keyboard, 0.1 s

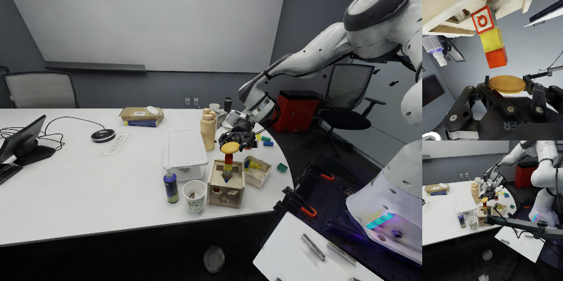R 86 342 451, -42 4 -91, 85 -32 -41, 72. Camera 598, 2 56 83, 100 -4 0

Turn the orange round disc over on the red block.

> d1 f2 i1 j2 x41
